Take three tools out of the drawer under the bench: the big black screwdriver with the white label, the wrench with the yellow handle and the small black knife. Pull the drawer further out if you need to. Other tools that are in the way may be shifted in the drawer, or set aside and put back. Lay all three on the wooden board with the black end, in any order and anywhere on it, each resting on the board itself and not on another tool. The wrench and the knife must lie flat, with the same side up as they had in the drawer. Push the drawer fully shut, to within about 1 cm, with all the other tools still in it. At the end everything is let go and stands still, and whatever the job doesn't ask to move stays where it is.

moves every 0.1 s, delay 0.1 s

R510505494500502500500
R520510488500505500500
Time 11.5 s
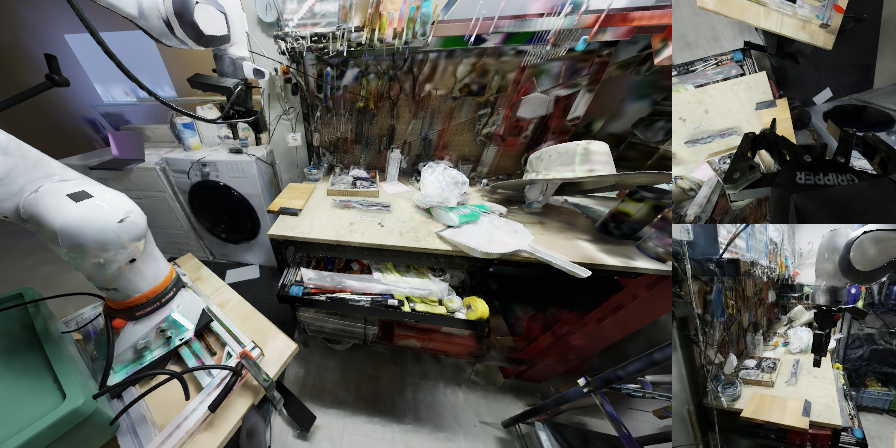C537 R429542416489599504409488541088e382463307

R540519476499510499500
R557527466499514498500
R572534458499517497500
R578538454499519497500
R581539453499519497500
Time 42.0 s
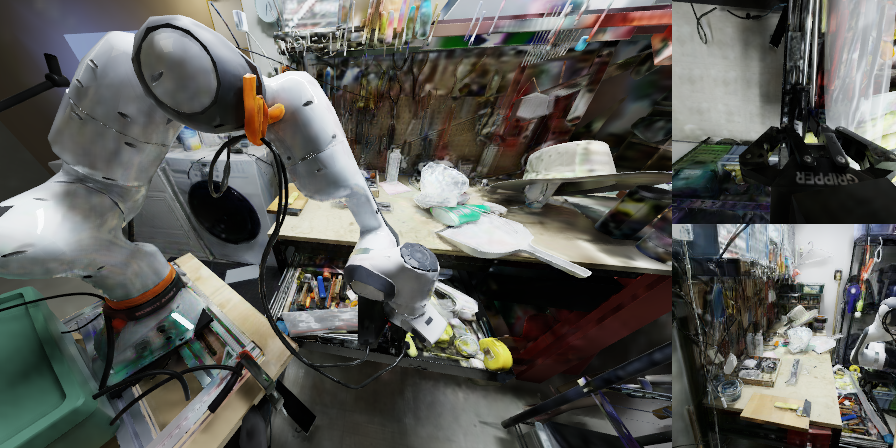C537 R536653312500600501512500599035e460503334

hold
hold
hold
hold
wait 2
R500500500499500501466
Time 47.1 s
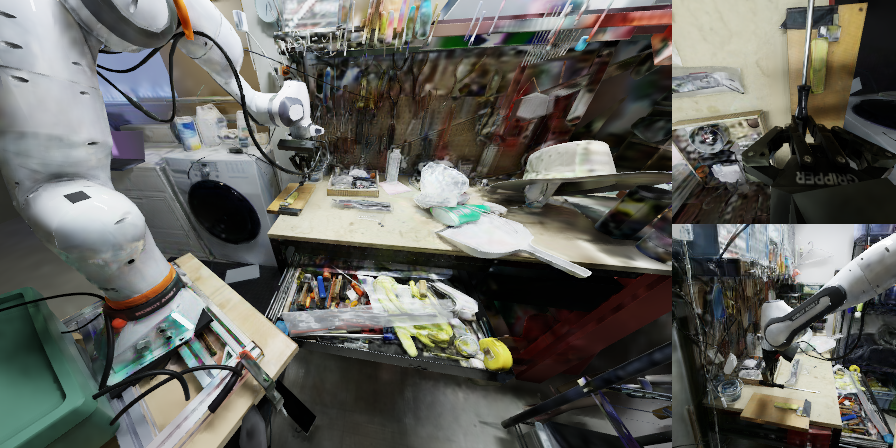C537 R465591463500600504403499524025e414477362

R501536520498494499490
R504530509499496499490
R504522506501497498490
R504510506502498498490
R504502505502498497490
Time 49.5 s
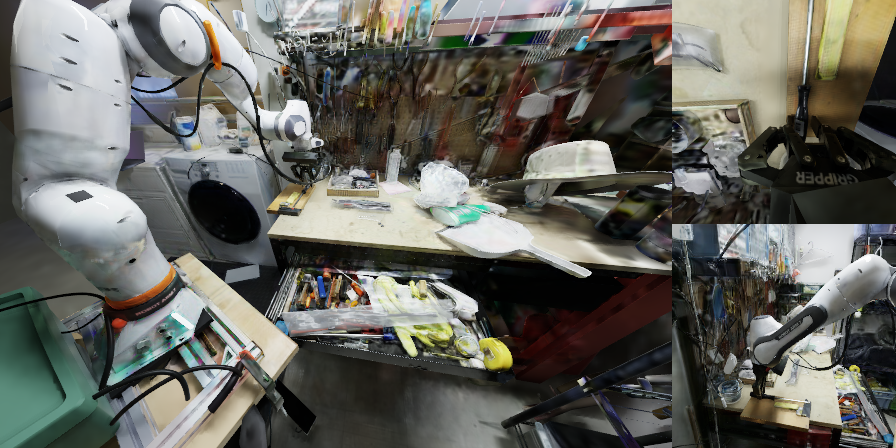C537 R465603468501600503402500519039e417484370

hold
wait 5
R499487499
R500475499
R504459485
R508449471
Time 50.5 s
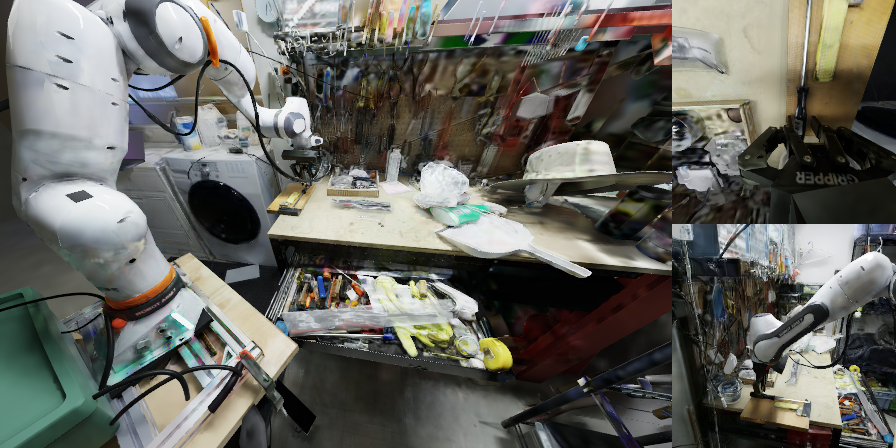C537 R465598467501600502402500519038e416481366

R515460444
R520476420
R521491404
R520499398
R518501400
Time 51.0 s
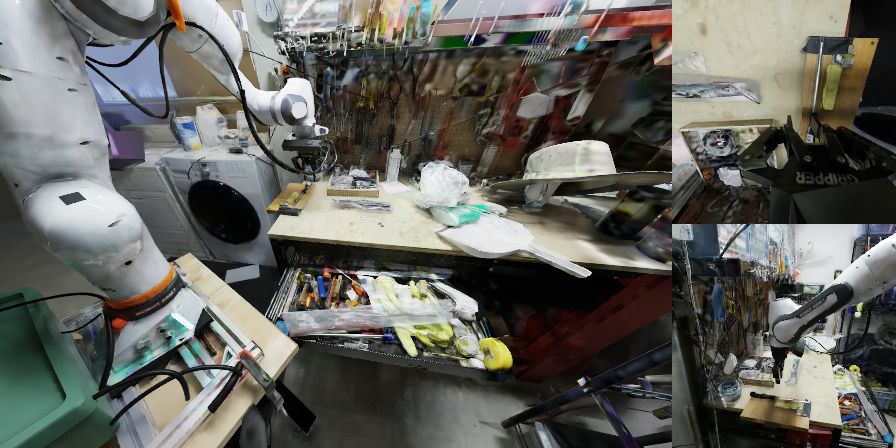C537 R474588441501600499402501520038e412471352

R517500404503499501500
R516499406504499501500
R517498409505499500500
R517497410505499500500
R518497411505499500500
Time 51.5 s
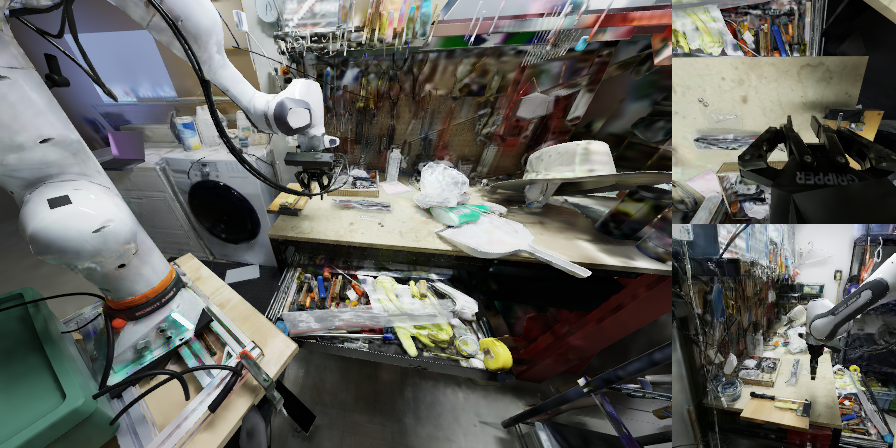C537 R482589402500600497402500519038e406464335

R520497412505499499500
R522497412505499499500
R524506414504499498500
R526515416503498497500
R524542437502498497500
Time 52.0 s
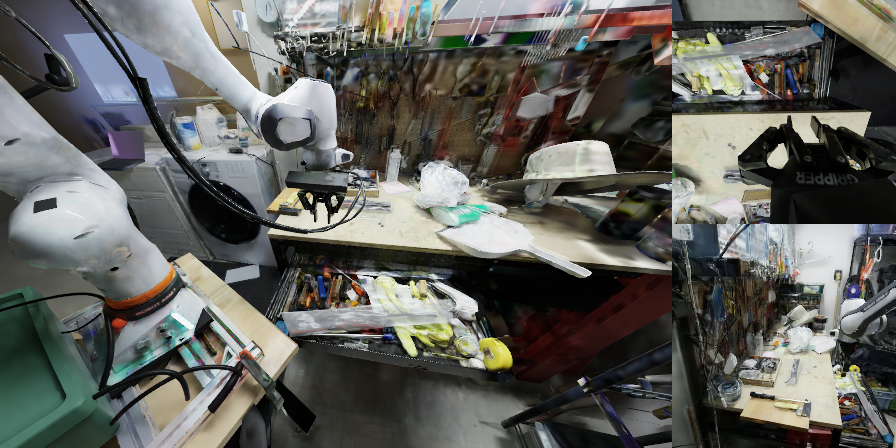C537 R490590367498600499402498519038e403463325

R522565457502498497500
R519586482
R519600500
R521600506
R522597509498500499500
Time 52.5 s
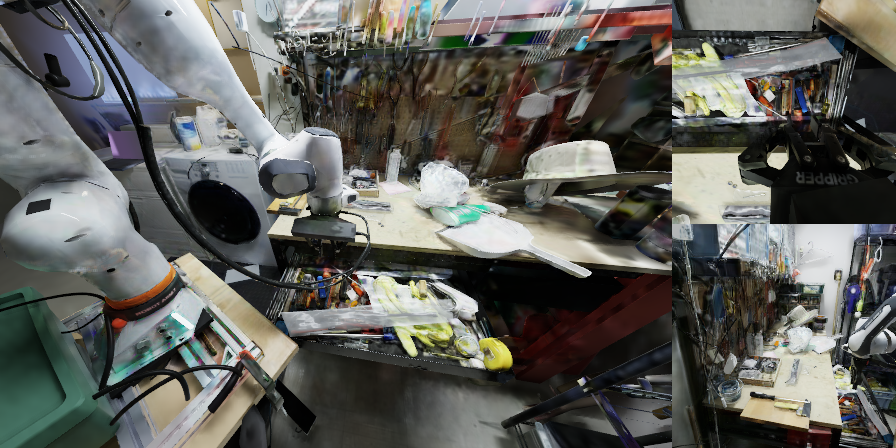C537 R492616357499600502402498517038e415467332

R524578508
R526561506
R525537503
R523520501
R520508501501501497500
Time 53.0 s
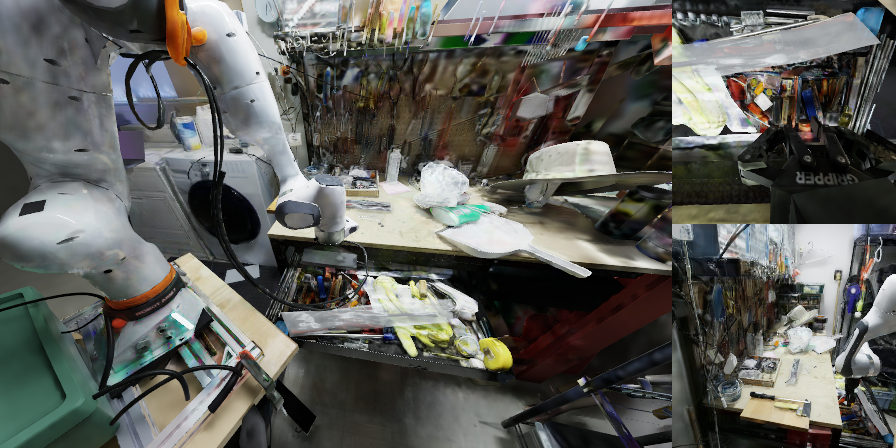C537 R493637358497600499401497517038e432477345

R518503501501501497500
R516502501501501497500
R514502501501501497500
R512503500
R508504499
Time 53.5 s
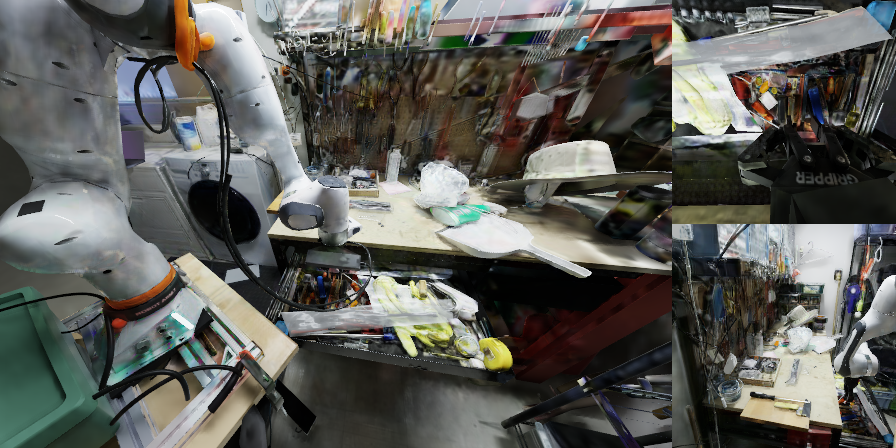C537 R497637359499600500401499517038e434479346

R505504499
R502503499
hold
hold
R499498501
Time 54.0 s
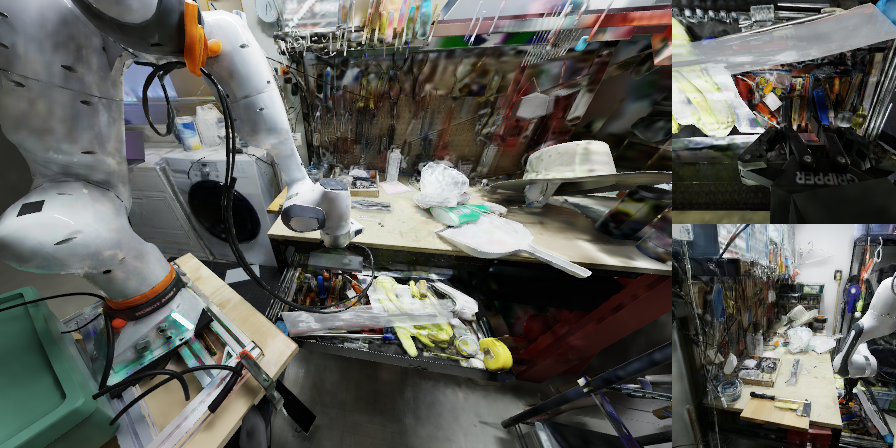C537 R498638358500600500402500517038e436480347

R499498501
R499498501
R499498501
R499498501
R499498501
R499498501
R499498501
R500506502502500509500
R502515503503500519500
R504520502504500522500
R508524500503500520500
R506526500502500514500
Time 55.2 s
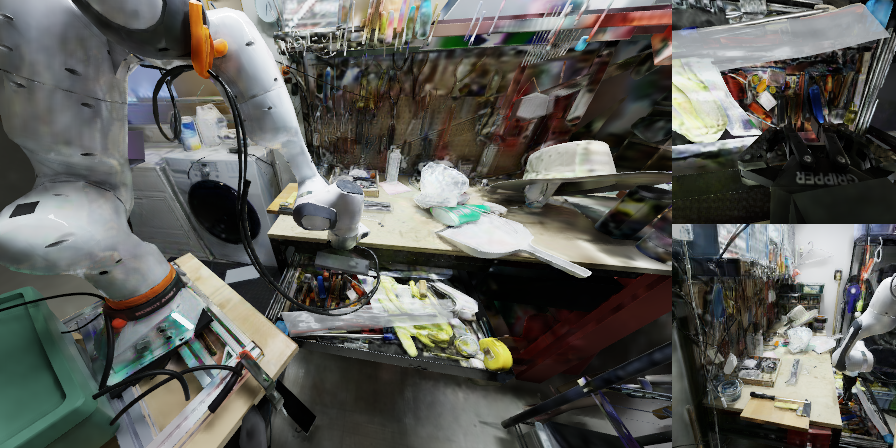C537 R498640359484599504403483517038e439483346

R501526502501500509500
R497525503500499506500
R495522503500499504500
R496515502500500503500
R499510500
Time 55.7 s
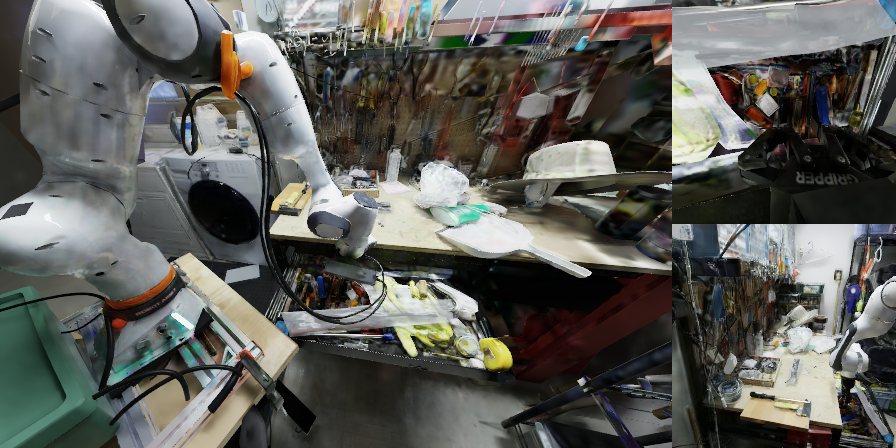C537 R498647360477597504404477516038e445488346

R501507499
R501505498
R500505498
R499506498
R499505499
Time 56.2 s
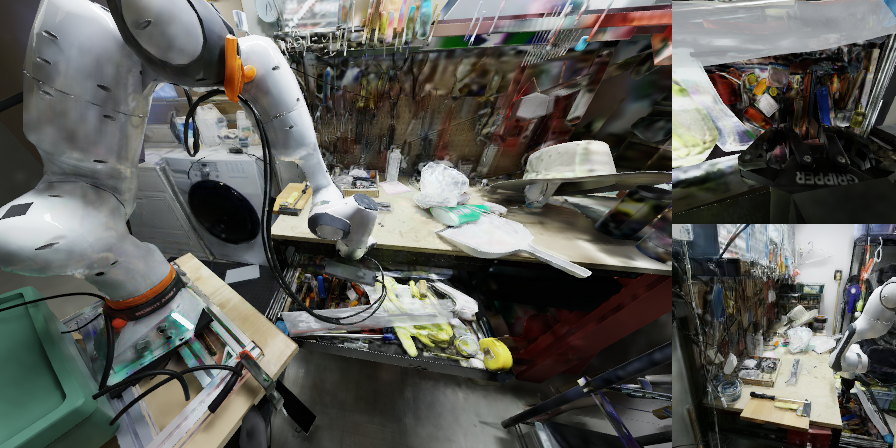C537 R498647360477597504404477517038e446489347

R499504499
R500502500
hold
hold
hold
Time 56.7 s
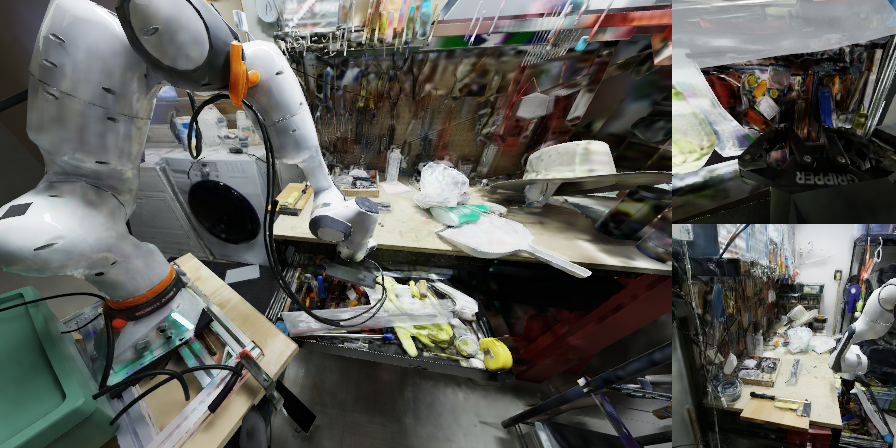C537 R498649360476597504404476517038e447490347

hold
hold
hold
R499499500500500500462
R499499500500500500462
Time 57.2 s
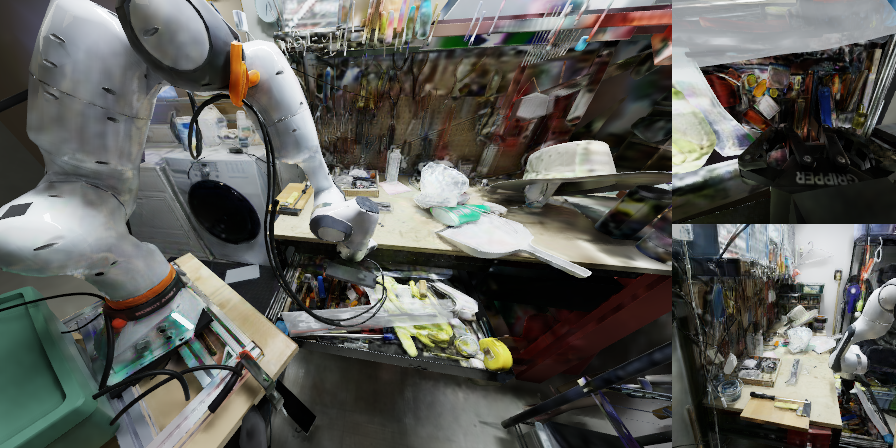C537 R498649360476597504404476517035e447490347

R499499500500500500465
R499499500500500500474
R499499500500500500483
R499499500500500500483
R499499500500500500483
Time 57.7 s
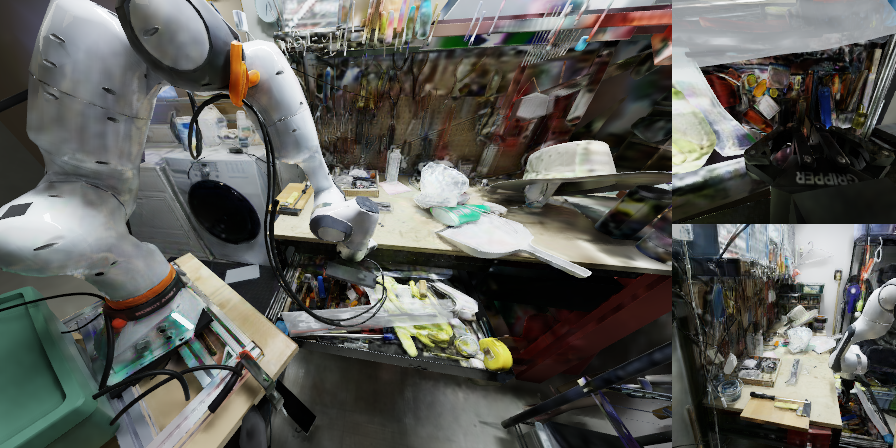C537 R498649360476597504404476517017e446489346

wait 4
R499490500
R499481500
R493474499
R487470497
R474476493
R463483491
R460490493
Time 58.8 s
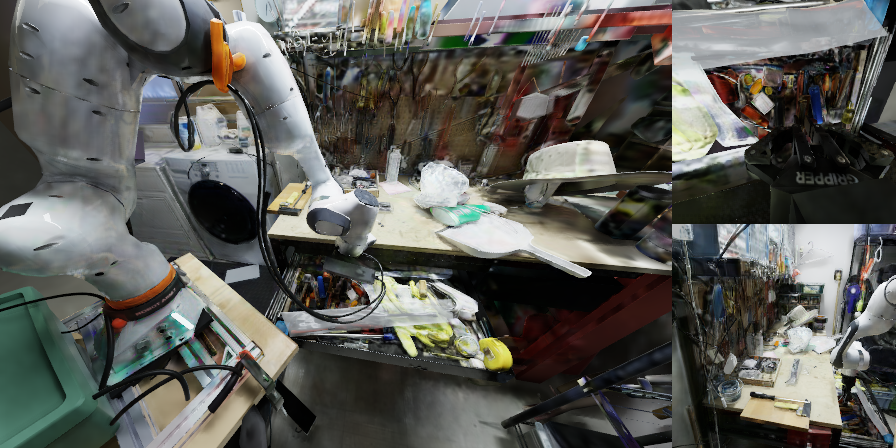C537 R494642360476597506405475517016e442485345

R460496493
R469505495
R482510496498500497490
R493508498499500497490
R499505498499500497490
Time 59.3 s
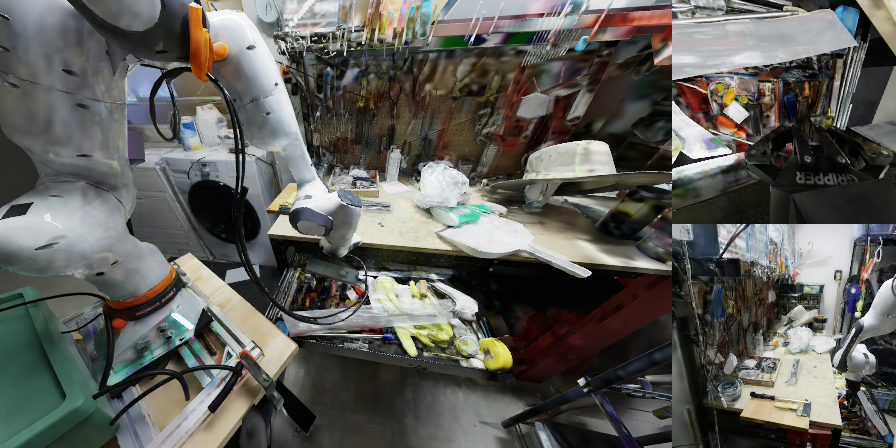C537 R484642358473596505405473516015e439481344

R502503499499500497490
R503503499499500497490
R503503499499500497490
R503503499499500497490
R502503499
R501503499
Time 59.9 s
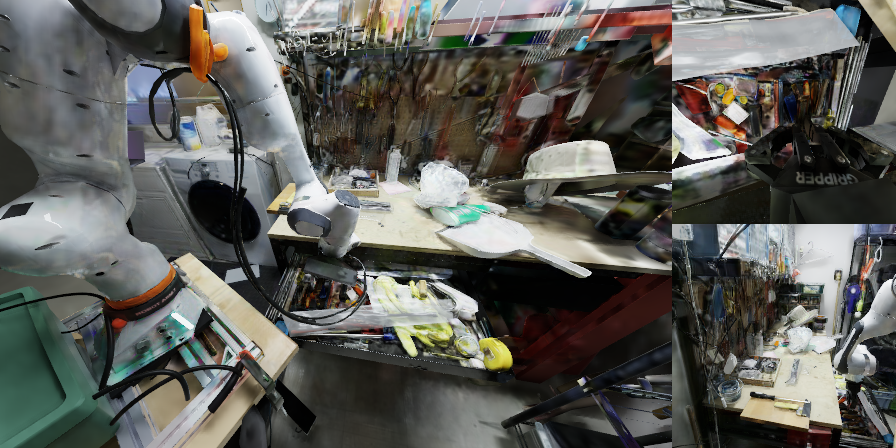C537 R484643358475597505405475517015e439481344

R500502499
hold
hold
hold
hold
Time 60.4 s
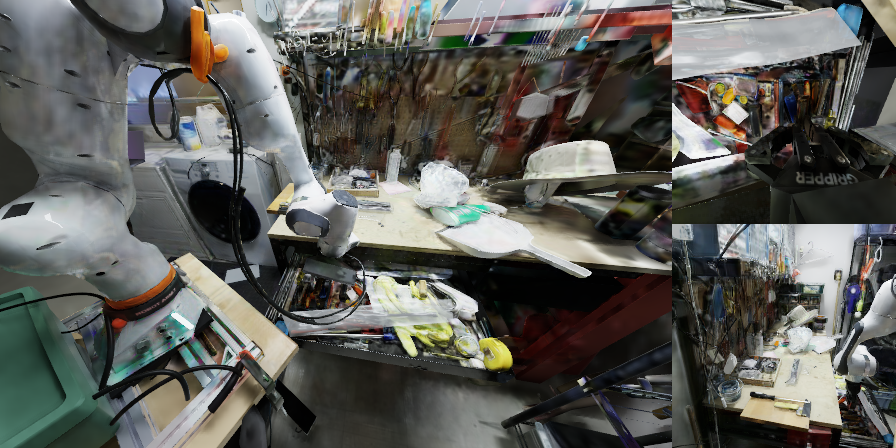C537 R484643358476597504404475516015e439482344

R501501499500500500514
R501500500500500500514
R501500501500500500514
R501500501500500500507
hold
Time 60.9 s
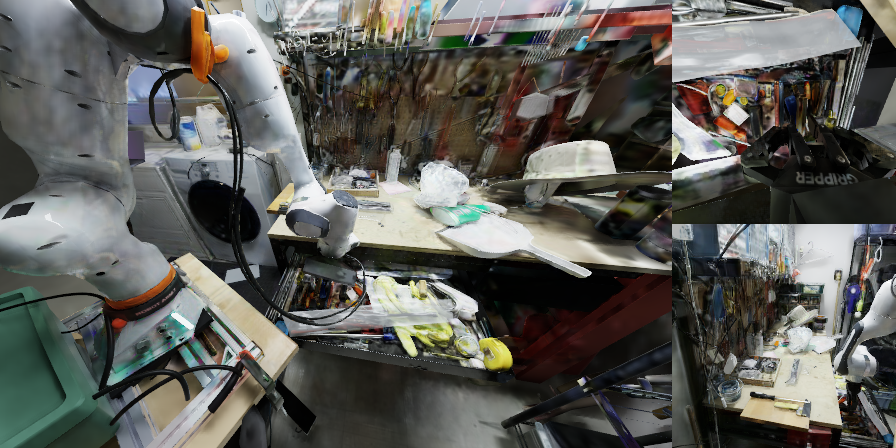C537 R484643358476597504404476517029e439482344

hold
hold
hold
hold
hold
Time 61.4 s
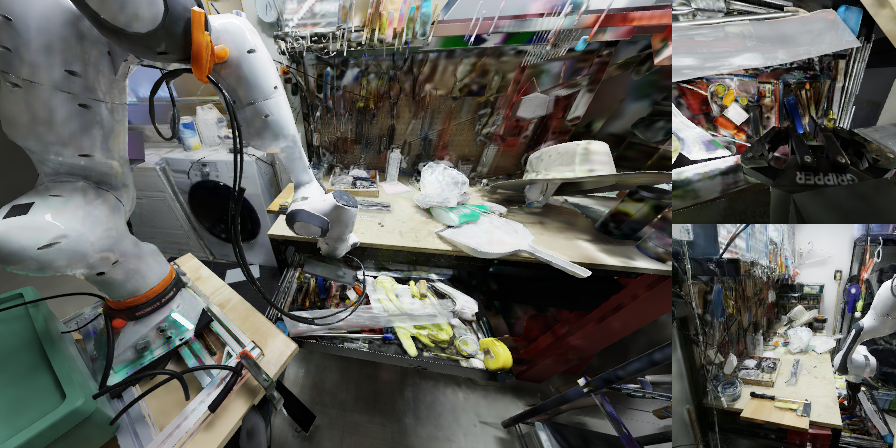C537 R484643358476597504404476517029e438481344

hold
R503491500
R506482500
R518481500502500495500
R528480502505499490500
R538486502508499485500
R544492502510499482500
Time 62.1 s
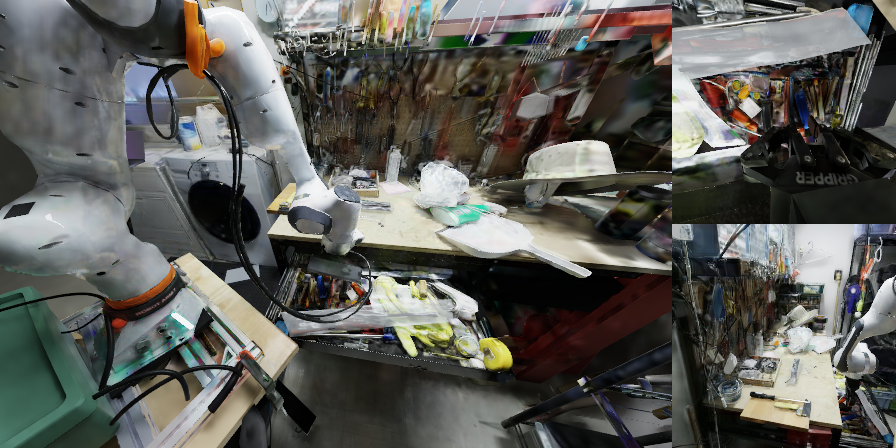C537 R493640359485599507403484516029e438481343

R538496501509498484500
R531500499507498486500
R519502500504498492500
R510503501503499496500
R505502503
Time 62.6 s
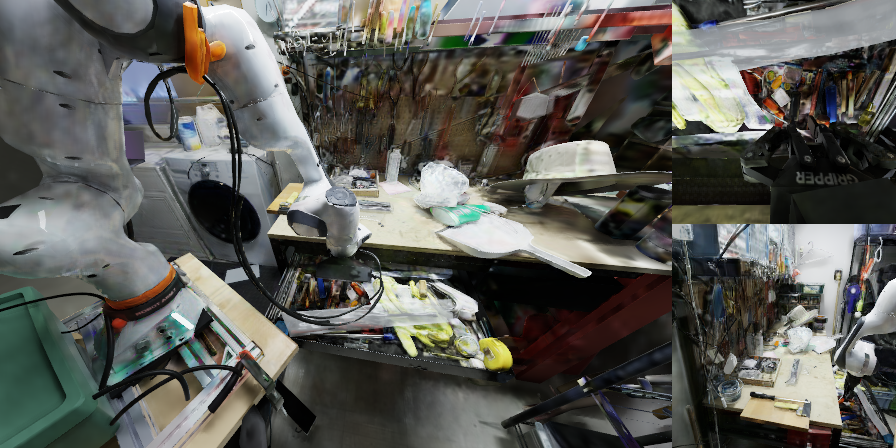C537 R503639358501599515401499515029e440481339

R503501503
R502500503
R502500502
R502500501
hold
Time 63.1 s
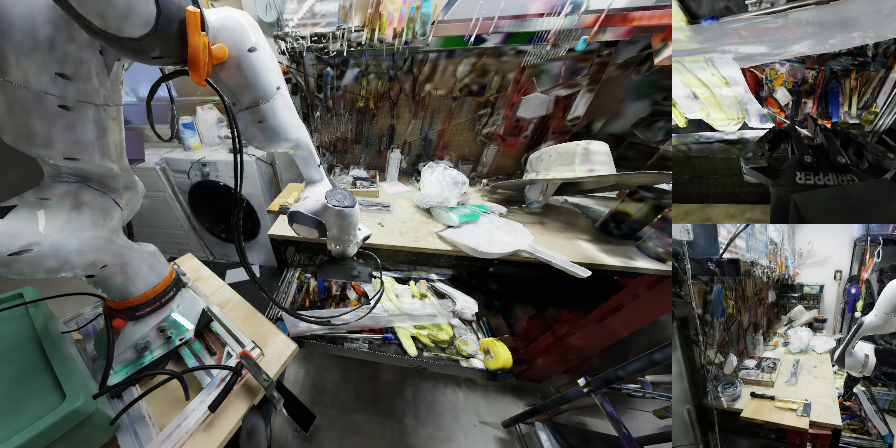C537 R504639359502599516401500515029e441482338

hold
hold
hold
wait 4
R500510499
R500520497
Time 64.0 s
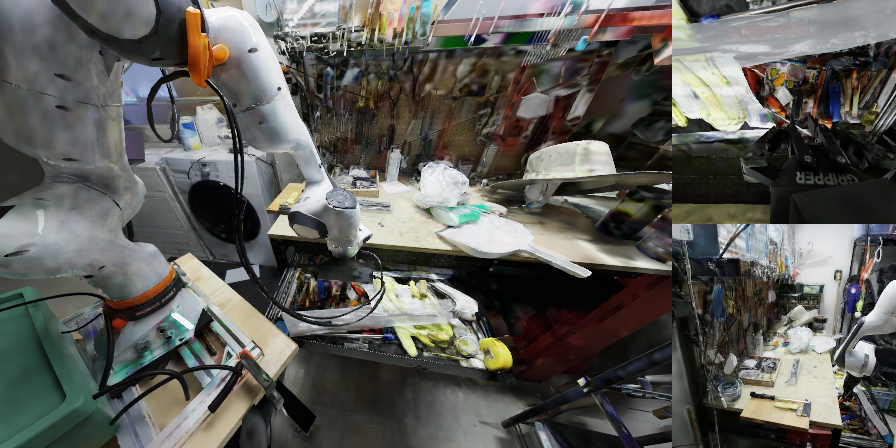C537 R504639359502599516401500515029e443483338

R500527497
R500530496
R501527498
R502523499
R503516501
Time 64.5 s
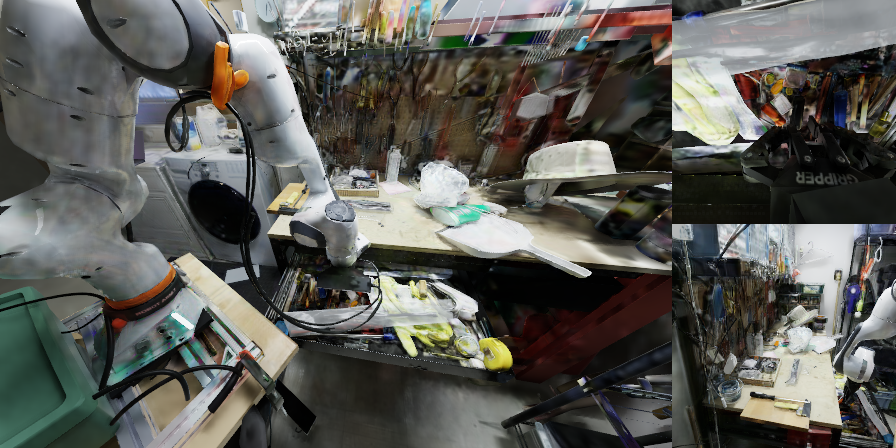C537 R503648358502599516401500515029e448488337

R503512501
R503509501
R502507501
R502505501
R501503500
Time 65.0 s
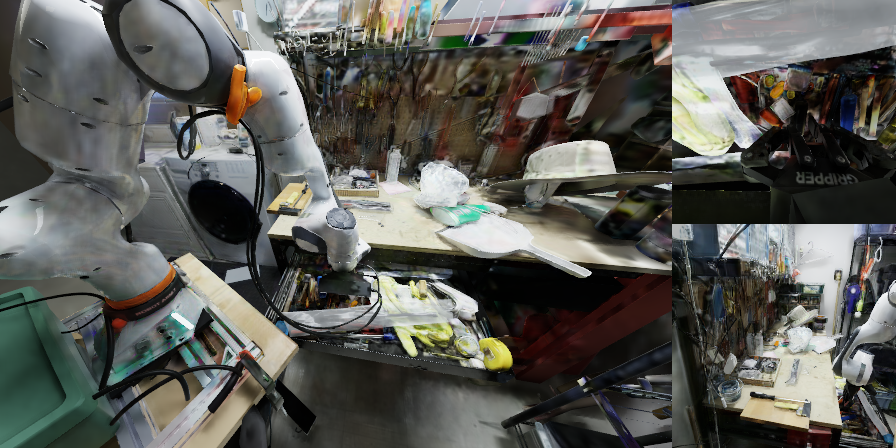C537 R504652358502599516401500515029e451491337

hold
hold
hold
hold
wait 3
R501501500500500500471
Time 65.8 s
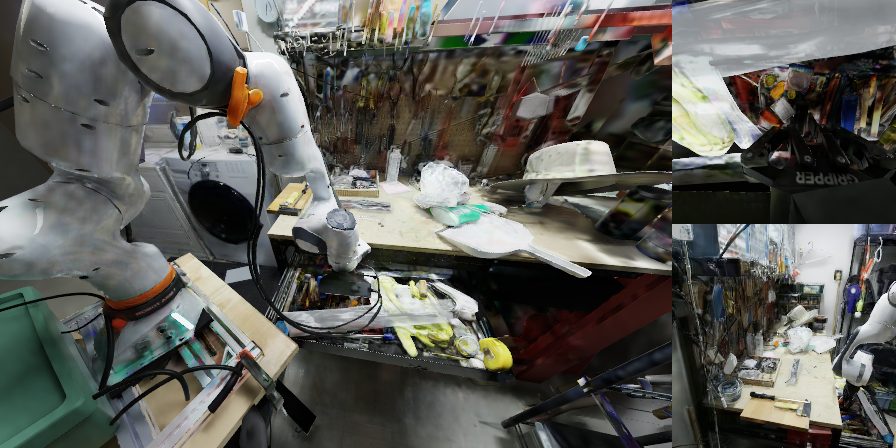C537 R504652358502599516401500515029e451491336

R501501500500500500471
R500501500500500500473
R500501500499500500479
R500501500499500500479
R500501500499500500479
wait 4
R500494500
R499488500
R496482496
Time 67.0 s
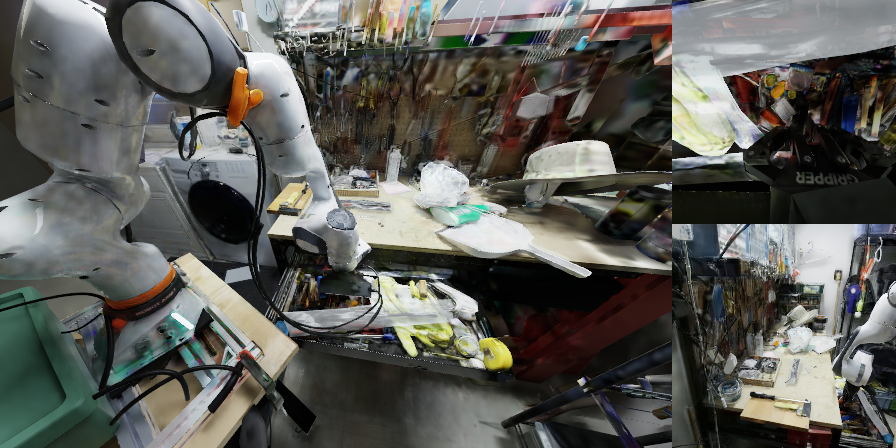C537 R504652358502599516401500514021e451491337

R494476493
R490466491
R485456492
R481444495
R479434498
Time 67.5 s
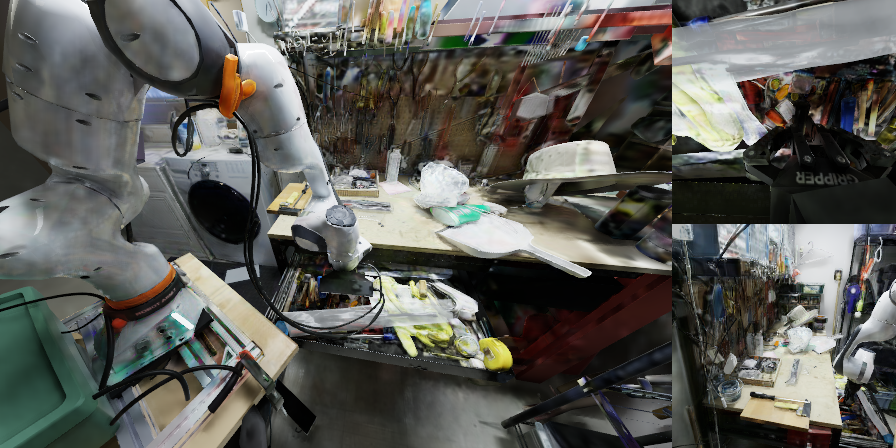C537 R505647355504599515401502515021e446486336

R478417500
R476404500
R474392500
R471386500501502502490
R463390511501502502490
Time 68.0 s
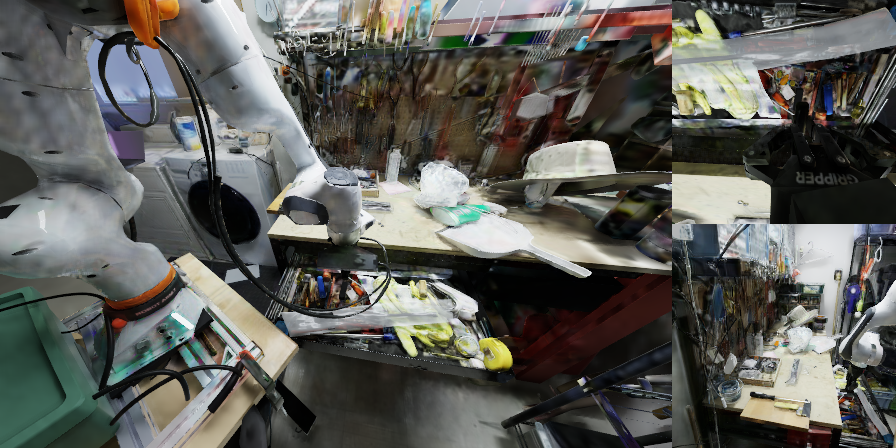C537 R506618357504599515401502513021e426472334

R457397522501503502490
R448424544500502502490
R443449561499502502490
R440473573498502502490
R441488577498502502490
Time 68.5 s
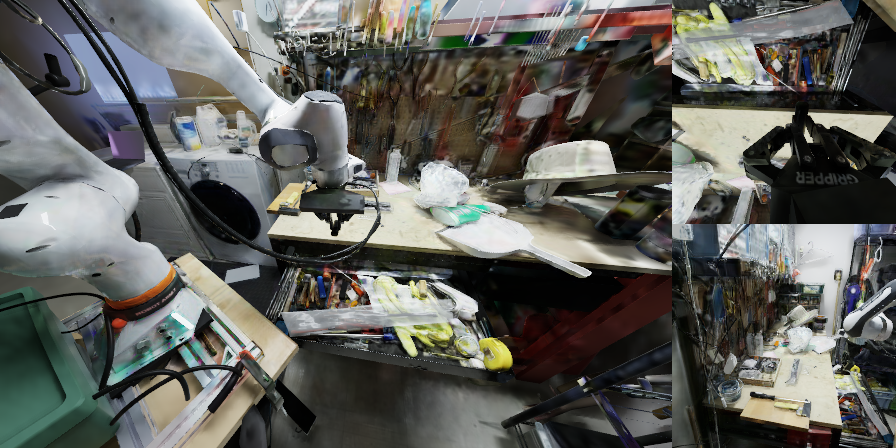C537 R495591377504598518401501515021e402463327

R445495575497502502490
R451496573497503501490
R458495574498503500490
R463495577498503500490
R465496580498503500490
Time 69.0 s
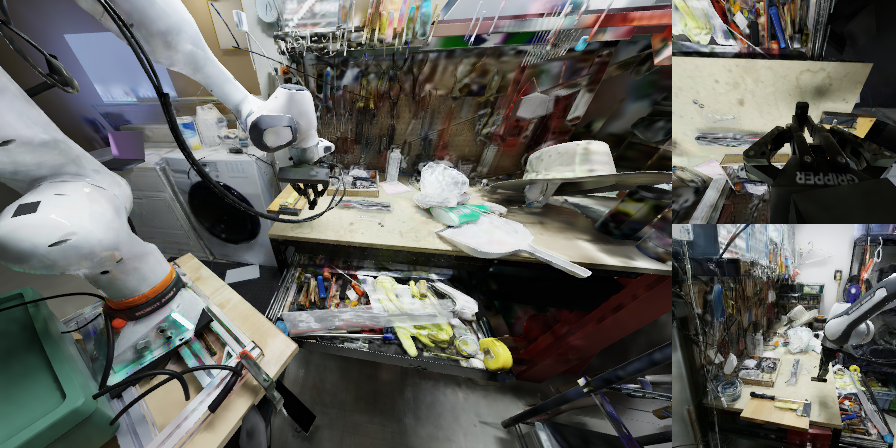C537 R475589409502598518401499516021e400463333

R467497582498503499490
R468498583498503499490
R468499584498503499490
R469499584498503500490
R469499584498503500490
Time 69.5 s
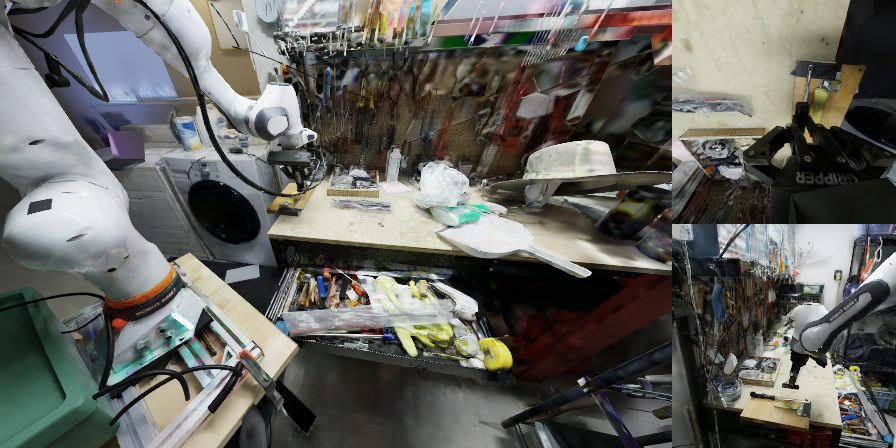C537 R460588443503598518401500517021e406467343

R472505577497503500490
R475510569496503500490
R486524546496503500490
R495534525496503500490
R504533508496502499490
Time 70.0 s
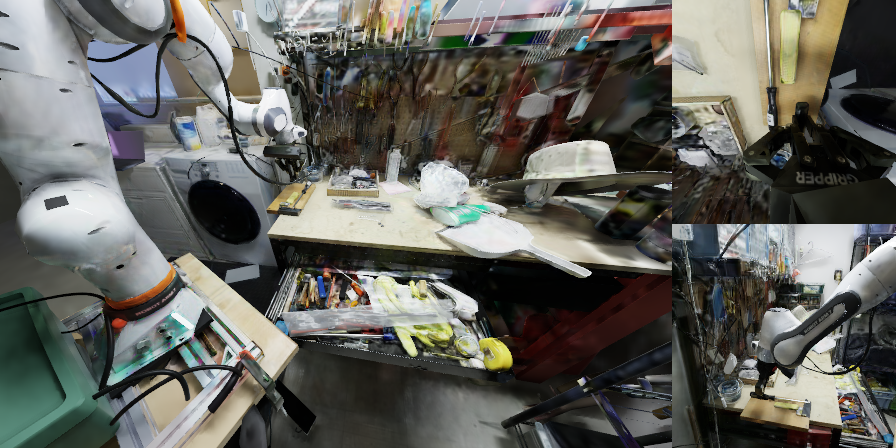C537 R449594468501598518402498518021e414474357

R508526500497502498490
R508516498498502497490
R506510498498502497490
R504502498498501496490
R504498497499501496490
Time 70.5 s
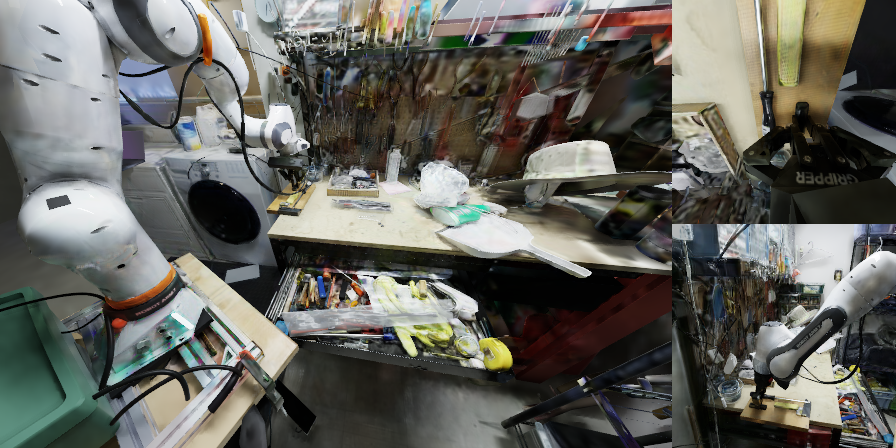C537 R450603469500599517402497518021e418479362

R503498496499501497490
R504498496498501497490
R503498495498501497490
R503498495498502497490
R503498495498501498490
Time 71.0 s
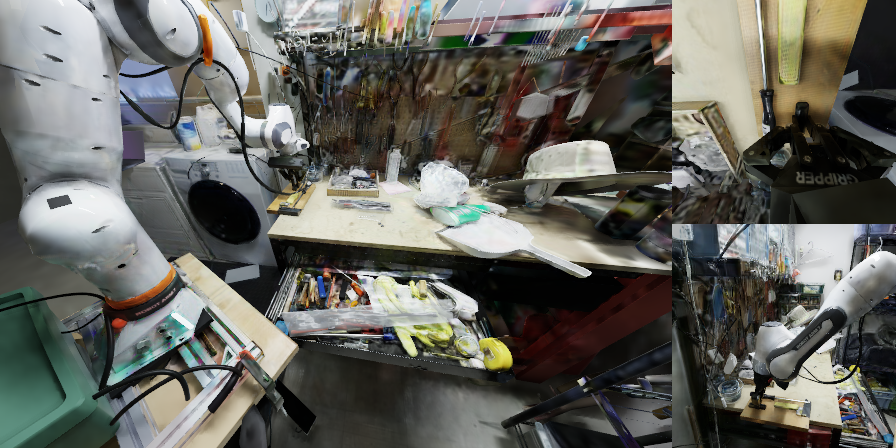C537 R451603469502599517402499519021e418479363

R502498495
R502498495
R502498495
R501498495
R500498495
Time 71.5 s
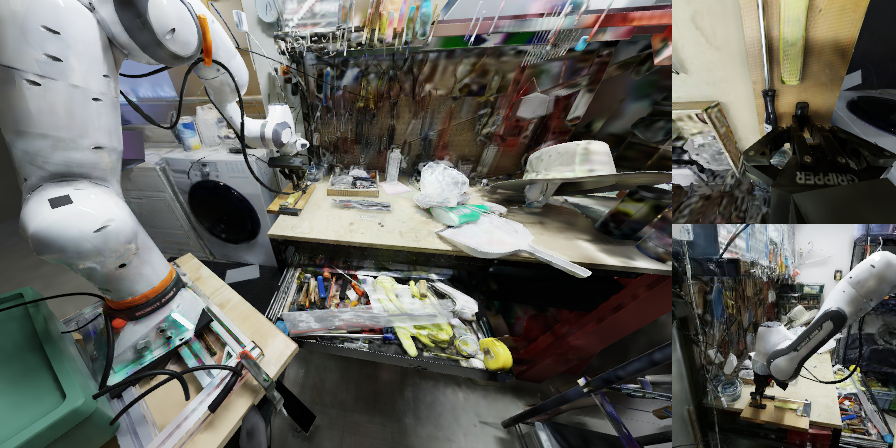C537 R452603469503599516402500519021e418479363

R499498496
R498498497
R498498498
R498498499
R498498500
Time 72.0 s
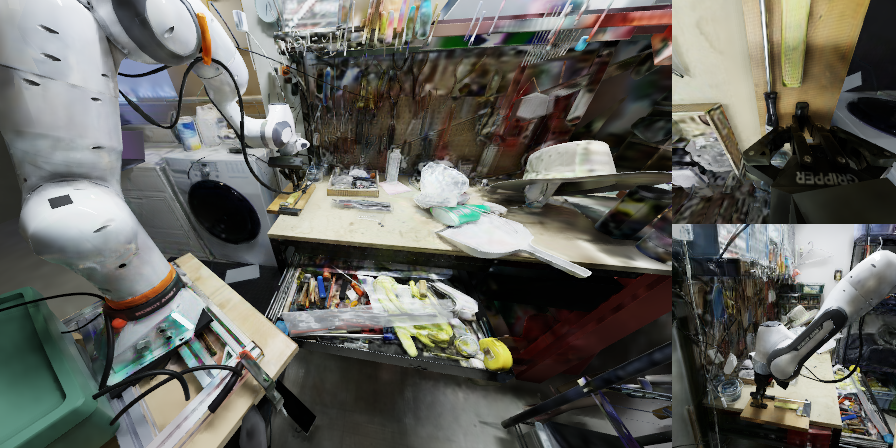C537 R452603468503599515402500519021e418479363

R498498500
R498498500
hold
hold
hold
hold
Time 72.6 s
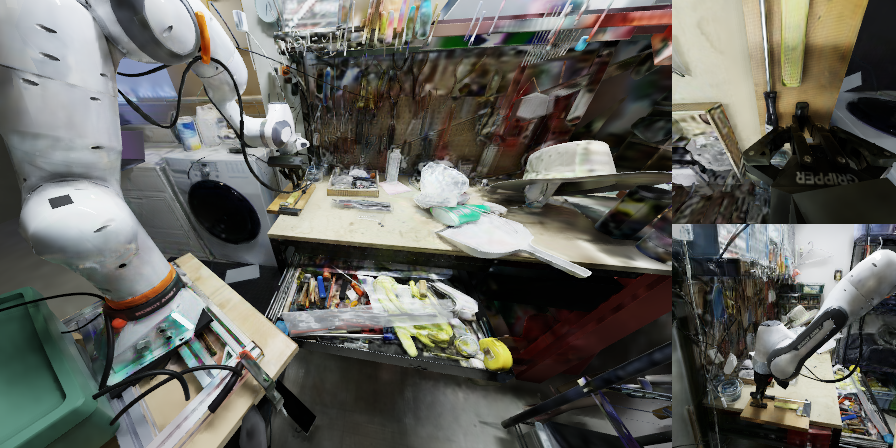C537 R451603468503599515402500519021e417478362

hold
hold
hold
hold
R500500501501501500515
R501500501501501500515
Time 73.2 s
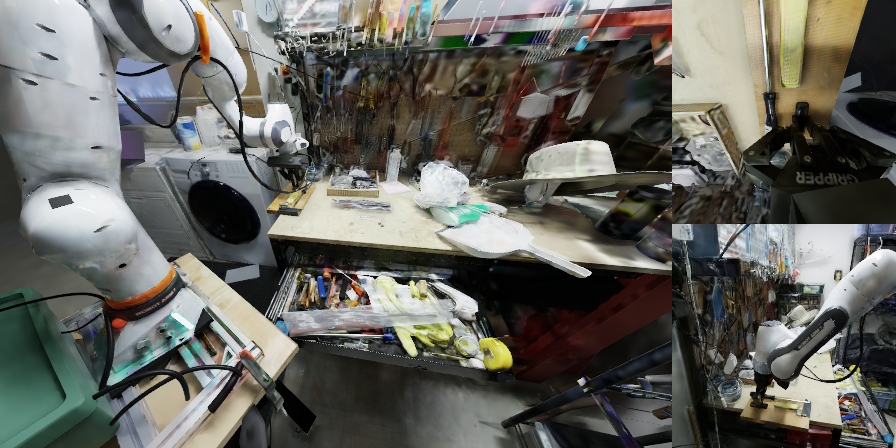C537 R451603468503599515402500519021e417478362

R501500501501501500515
R501501501501500500508
hold
hold
hold
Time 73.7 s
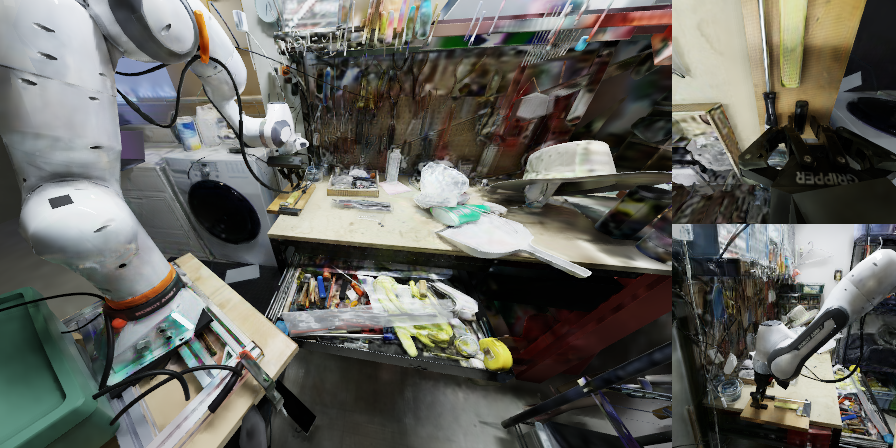C537 R451603468503599515402500519036e417478362

hold
hold
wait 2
R500489501
R500477501
R505460487
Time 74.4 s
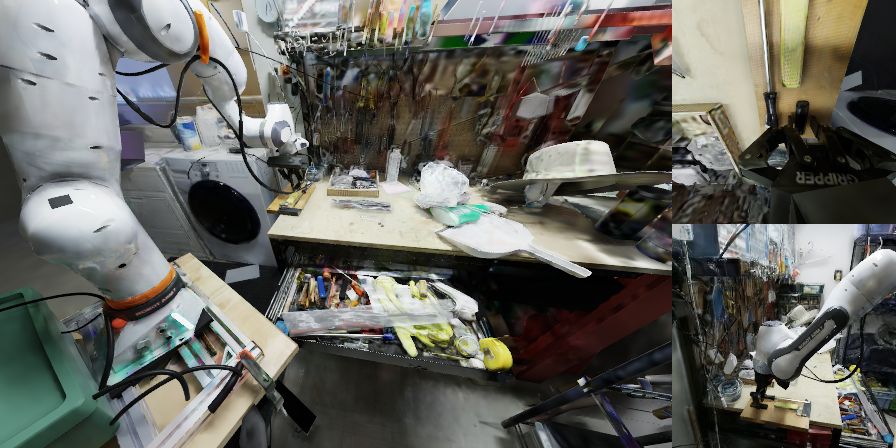C537 R452602468504599516402500520036e416477360

R509447473501500500500
R518457444501499500495
R524473420501499500495
R527489403502498500493
R528498398503498499500
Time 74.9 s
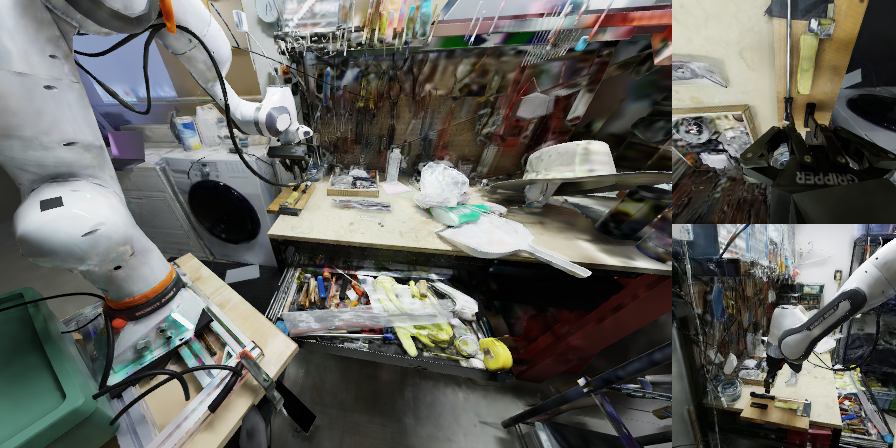C537 R460589452503598520402499521031e410469349

R528501399504498498494
R527500401505498498500
R526498404505498498494
R527497406505498498500
R528496409506498497494
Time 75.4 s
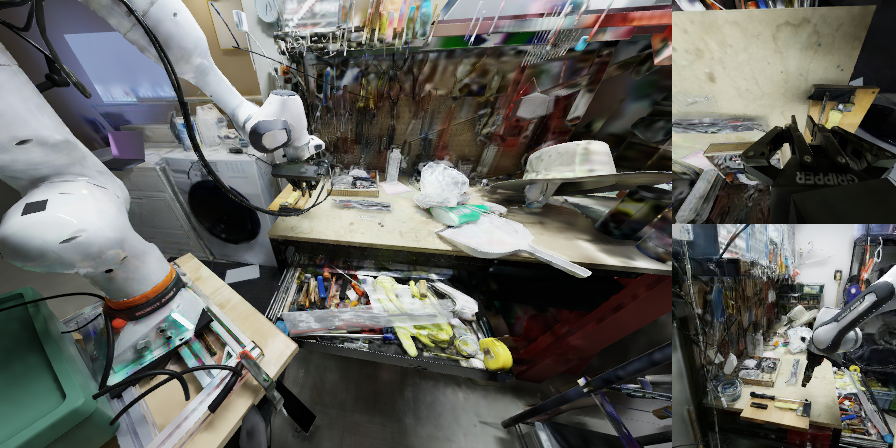C537 R473592414504597524402499521022e401463334

R528496411506497497500
R528496413506497498494
R529497414506497498500
R529497416506497499494
R528497417507497500500
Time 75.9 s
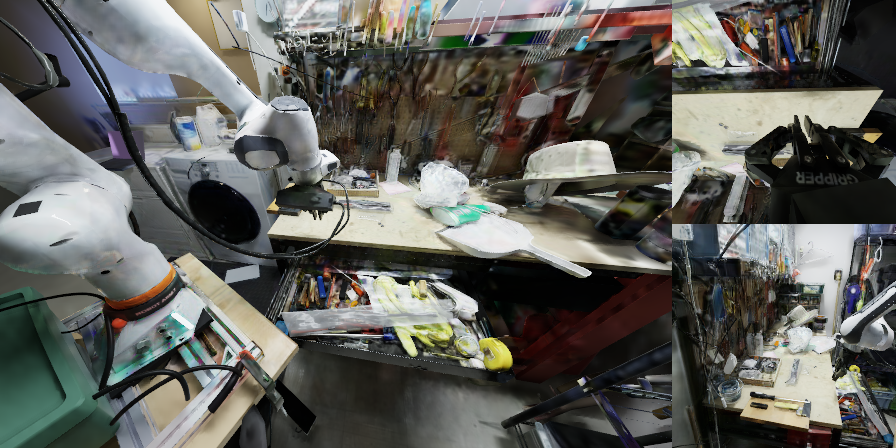C537 R486593377507595529402501521015e396462323

R529496419507496500494
R531496420507496500500
R533497421507496500494
R537497421508497500500
R541505421508497500493
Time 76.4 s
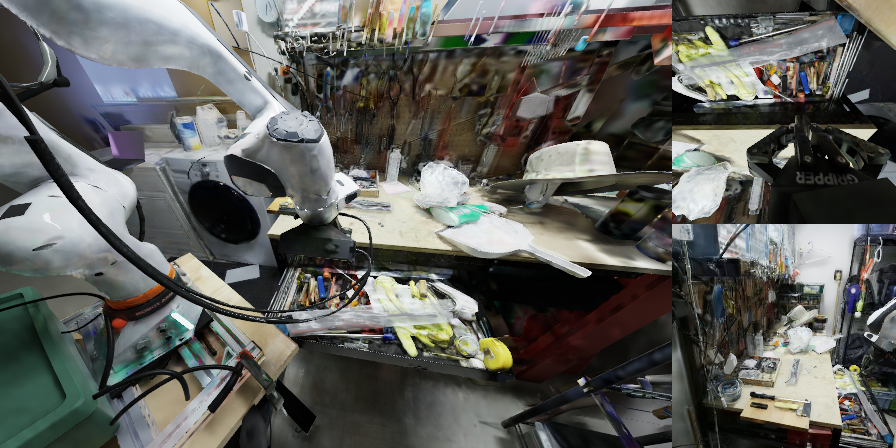C537 R496593342508593536402501521005e399462317

R543513420507496500500
R542531423506496500500
R541545426505496500500
R535566437505495500500
R531581446504495501500
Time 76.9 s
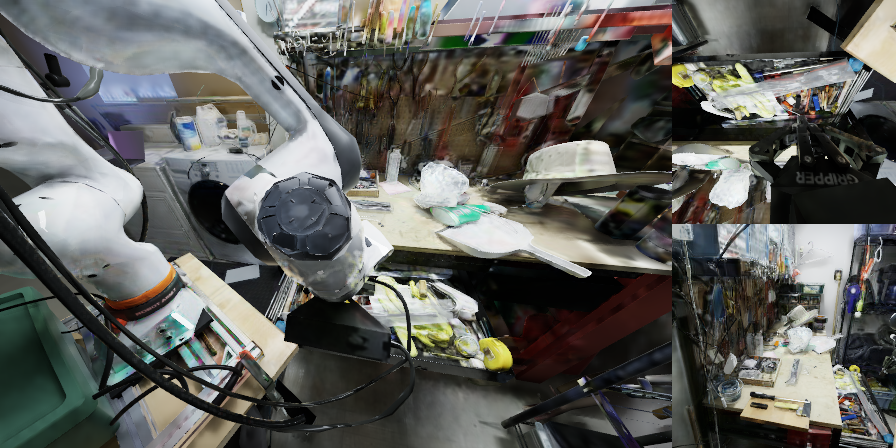C537 R505602312511589544402501522002e417467318

R526591456504495501498
R524596464504495501498
R523590477504495500498
R523583487504495499498
R522575497504495499498
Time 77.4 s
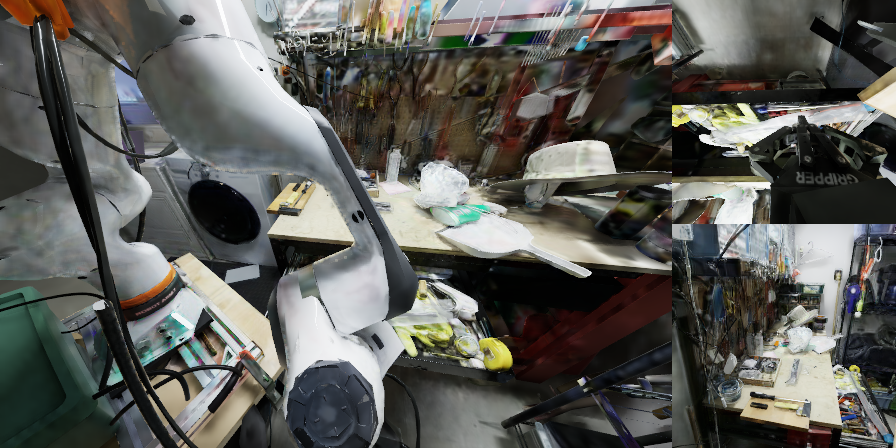C537 R507634298509588547402499521002e446484319

R522570503503496498498
R521557506503497497498e535547485
R520547505503497497498e526539483
R520530502502498497498
R520515500501498496498
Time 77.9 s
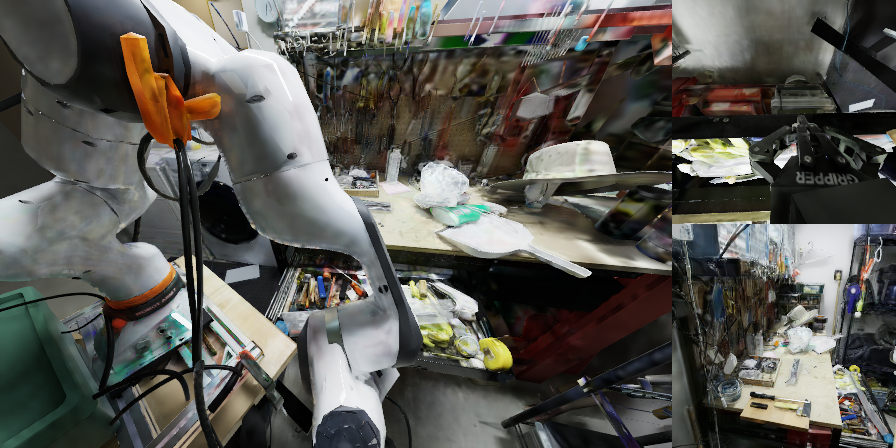C537 R507655299506587549402496518002e459498316

R519506500501498496498
R518502502501498496498
R516502503501498496498
R514502503501499496498
R511503502501499497498
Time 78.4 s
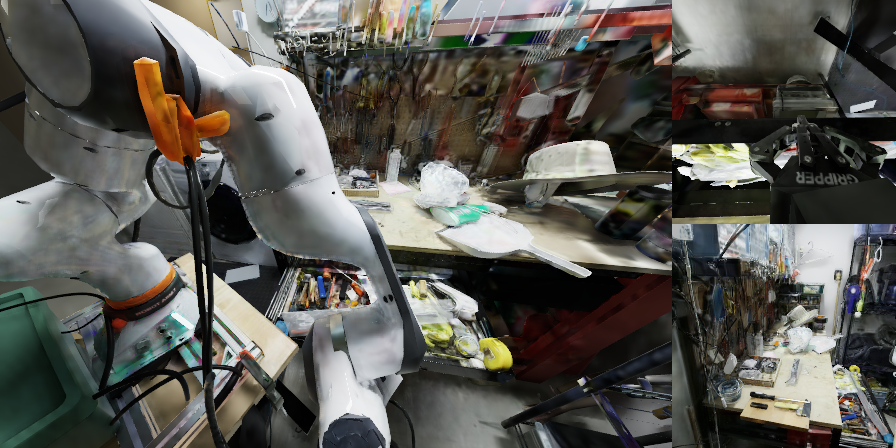C537 R510655299508587549402499518002e460501314

R507503500
R503503499
R501502500
hold
hold
